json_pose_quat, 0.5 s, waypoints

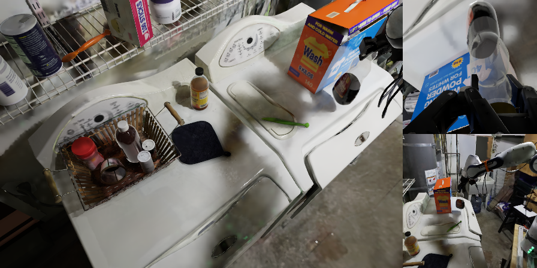R 692 -81 265, 35 0 -94, -1 100 0, 35. Camera 70 474 813, 55 -2 -84, -5 -100 -1
{"arm": {"position": [0.692, -0.081, 0.265], "rotation": [0.177, -0.006, 0.984, 0.000], "gripper": 0.035}}

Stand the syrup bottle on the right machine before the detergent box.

{"arm": {"position": [0.783, -0.156, 0.223], "rotation": [0.173, 0.002, 0.985, 0.001], "gripper": 0.000}}
